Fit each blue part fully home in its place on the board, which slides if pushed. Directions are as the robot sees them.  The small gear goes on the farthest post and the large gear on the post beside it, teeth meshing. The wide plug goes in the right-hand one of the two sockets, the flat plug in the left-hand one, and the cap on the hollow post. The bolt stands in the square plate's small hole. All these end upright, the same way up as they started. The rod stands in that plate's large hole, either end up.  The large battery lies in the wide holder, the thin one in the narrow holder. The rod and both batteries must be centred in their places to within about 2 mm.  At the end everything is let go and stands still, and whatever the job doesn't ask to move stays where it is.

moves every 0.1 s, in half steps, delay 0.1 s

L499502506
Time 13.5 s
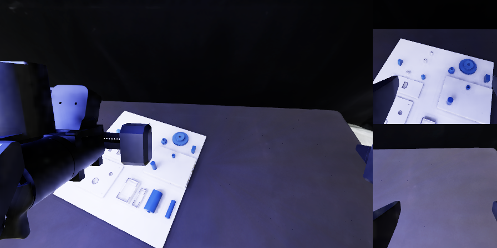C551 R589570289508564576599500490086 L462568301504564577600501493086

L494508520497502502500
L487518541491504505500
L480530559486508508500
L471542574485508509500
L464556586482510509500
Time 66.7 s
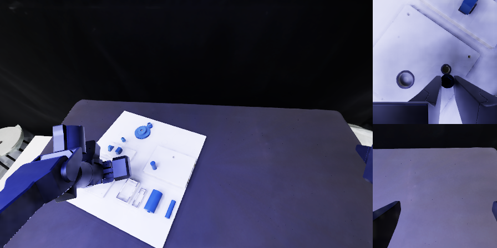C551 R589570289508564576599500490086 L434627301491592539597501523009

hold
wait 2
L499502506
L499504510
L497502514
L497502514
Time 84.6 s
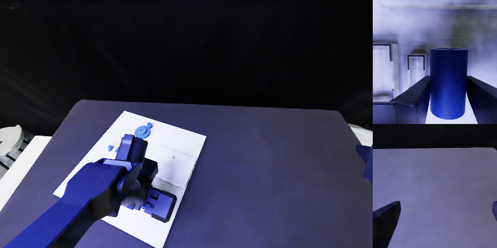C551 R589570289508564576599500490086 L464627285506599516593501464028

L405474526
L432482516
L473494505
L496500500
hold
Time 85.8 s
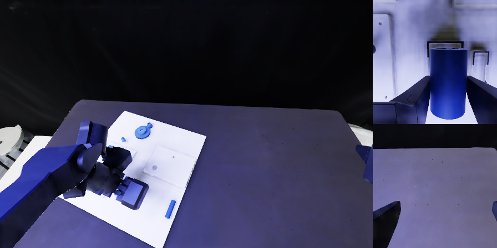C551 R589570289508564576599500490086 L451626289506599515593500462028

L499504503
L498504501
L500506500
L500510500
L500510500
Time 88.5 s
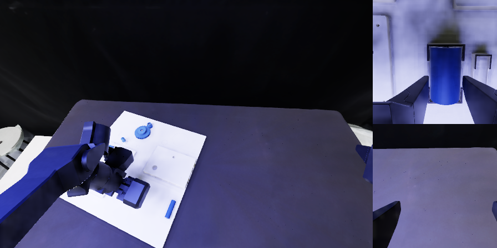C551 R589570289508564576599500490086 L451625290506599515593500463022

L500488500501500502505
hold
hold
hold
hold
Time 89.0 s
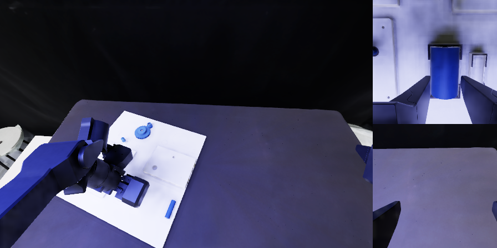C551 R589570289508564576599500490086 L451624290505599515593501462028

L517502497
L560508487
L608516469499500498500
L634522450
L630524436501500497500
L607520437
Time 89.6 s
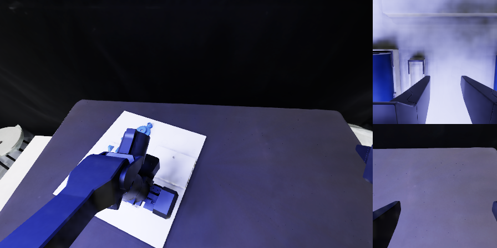C551 R589570289508564576599500490086 L476628281505599515593501462028

L565514453502500496500
L525506480
L505500497
hold
hold
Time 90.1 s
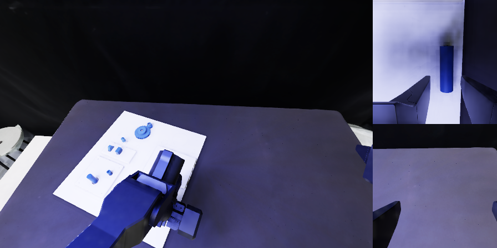C551 R589570289508564576599500490086 L484629275506599516593500462028

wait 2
L501508502
L502512503500498500500
L501516502
L499514503
L499514503
L502512503
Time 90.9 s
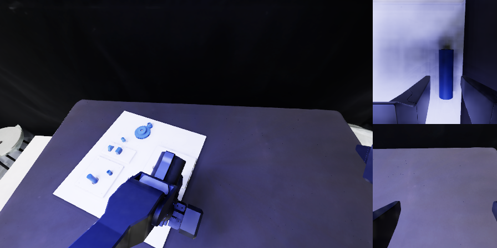C551 R589570289508564576599500490086 L484632276506598516593500463028

L502510503498498501500
L501510502
L501508502
L501506502
L500504500500500500472
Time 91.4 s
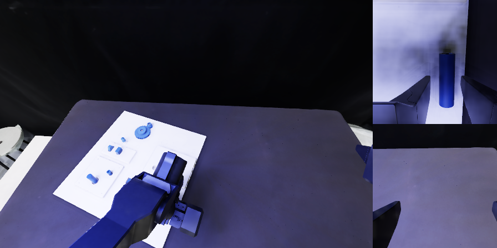C551 R589570289508564576599500490086 L484634277506599516593500463028

L499502498500500500472
L500500500500500500486
L500500500500500500489
L500500500500500500489
L500500500500500500489
L500488500
L500476500
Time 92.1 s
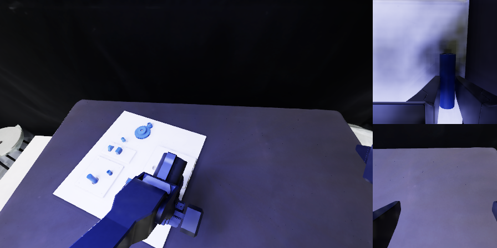C551 R589570289508564576599500490086 L484634276506599516593500463011

L500482500
L500494500
hold
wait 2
L485498507
L449496520
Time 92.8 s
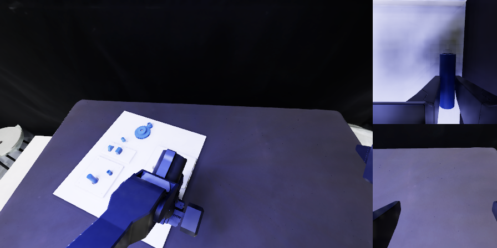C551 R589570289508564576599500490086 L484631277506599516593500464011

L410492532501500502490
L386488533
L390488523501504502490
L422492511
L469498503
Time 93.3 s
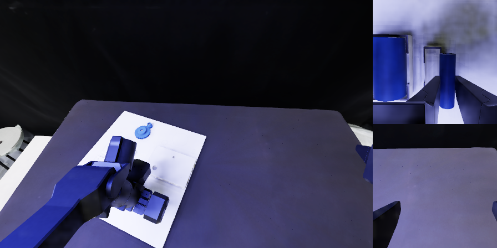C551 R589570289508564576599500490086 L460629283506598516592501462011

L496500500
hold
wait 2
L501502502
L503504505
L504506507498500501490
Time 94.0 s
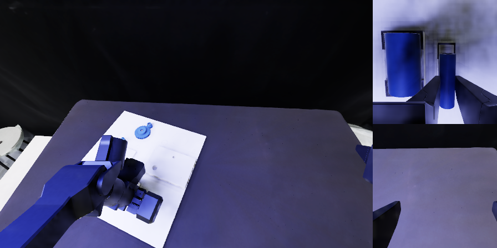C551 R589570289508564576599500490086 L460630283506599516593500462011

L503506508
L501504506
L500504504
L499504503
L500506500
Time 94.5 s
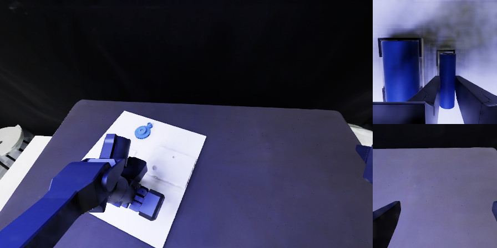C551 R589570289508564576599500490086 L460631285506599516593500462011

L499510498
L500510500
L500508500
L501504502
L501504502
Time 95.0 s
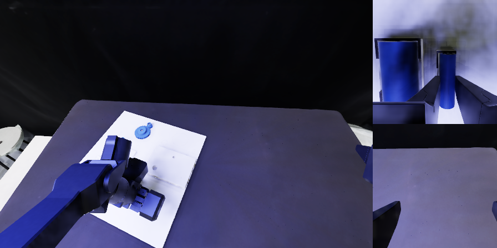C551 R589570289508564576599500490086 L461632285506599516592500462011

L500506500
hold
hold
hold
hold
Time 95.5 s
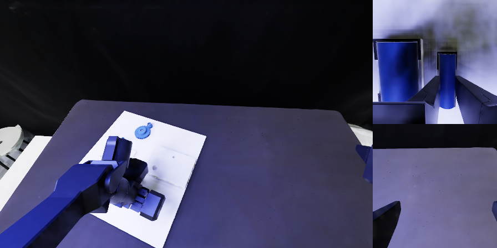C551 R589570289508564576599500490086 L460633285506599516593501462011

L500498500500500500514
L500498500500500500509
L501498502500500500508
L500498500500500500495
L500486500
L498474501
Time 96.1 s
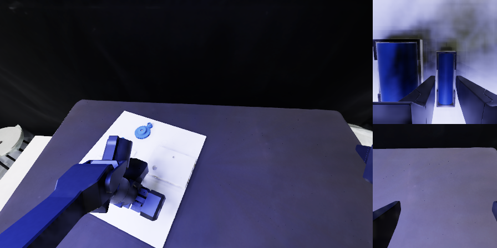C551 R589570289508564576599500490086 L461632285506599515592500462019

L498476501
L500476500500500500514
L500474500500498500514
L500480500500498500506
L500492500
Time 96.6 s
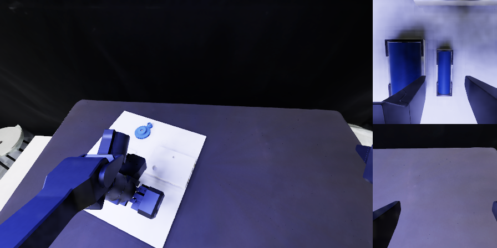C551 R589570289508564576599500490086 L461626285506599515593500463033

hold
hold
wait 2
L500486500504498500500
L500474500506496499500
L498470501508494497500
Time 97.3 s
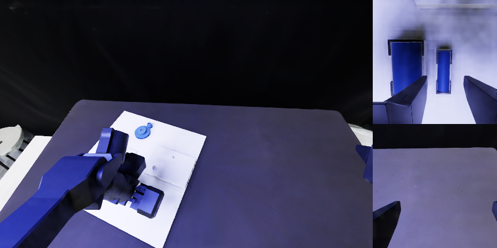C551 R589570289508564576599500490086 L461624285506598517593501464033

L500470500508492497500
L500470500509492499500
L500470500509492499500
L500478500506496499500
L496478500508494497540
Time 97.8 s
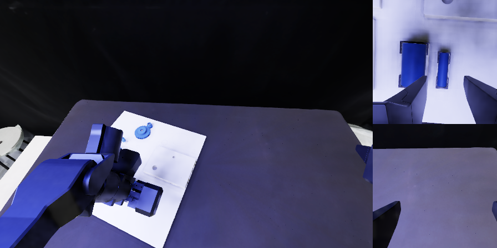C551 R589570289508564576599500490086 L461617285505597524595502470033

L493474500512492497540
L491470501514490496539
L491472501512488497517
L493476500511490498500
L493474500512490497500
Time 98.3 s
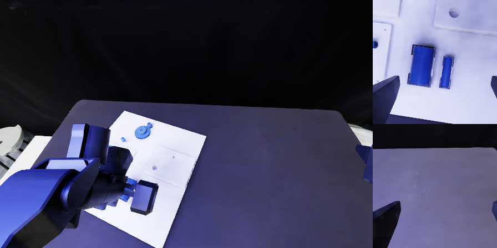C551 R589570289508564576599500490086 L459610285505594535598503478085

L491472501512490497500
L490472499512490497500
L490470499513490499500
L493474500512492497500
L491474501512490497500
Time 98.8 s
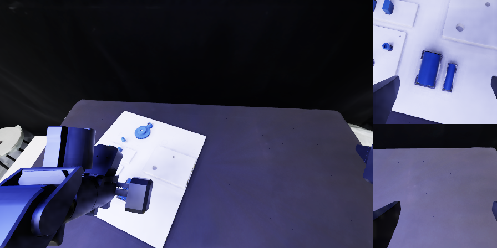C551 R589570289508564576599500490086 L457603285503589545599504486085

L491474501512490497500
L491472501512490497500
L490474499512490497500
L492474498511490498500
L493474500511490498500
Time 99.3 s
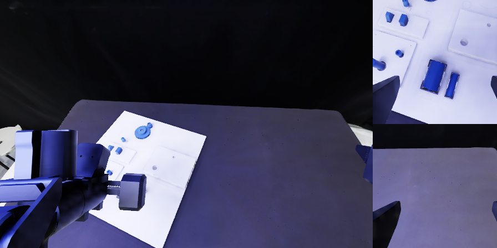C551 R589570289508564576599500490086 L454597286501584555600502495085

L491472501512490497500
L491472501514490496500
L490470499513490499500
L490476499511490498500
L496486500506494499500
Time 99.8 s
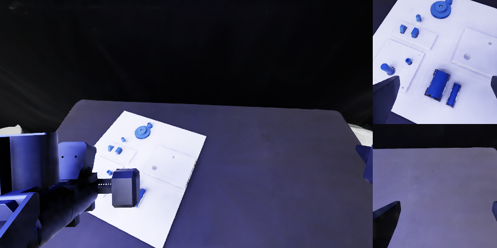C551 R589570289508564576599500490086 L452590286497578563600501504085

L500496500
hold
hold
hold
hold
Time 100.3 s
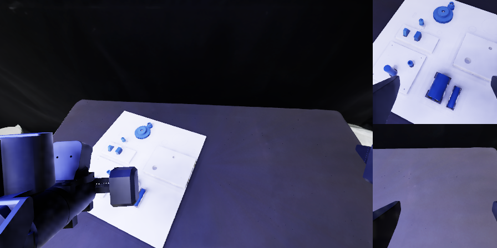C551 R589570289508564576599500490086 L452589286497577564600500505085

hold
hold
hold
hold
hold
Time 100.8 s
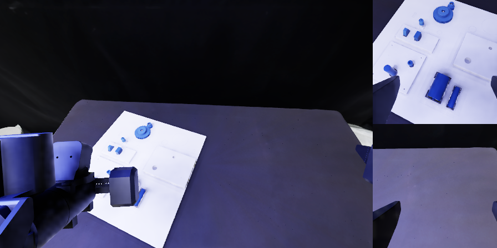C551 R589570289508564576599500490086 L452589286497577564600500505085

hold
hold
hold
hold
hold
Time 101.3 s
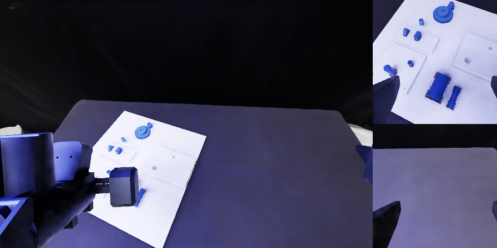C551 R589570289508564576599500490086 L452589286497577564600500505085

done
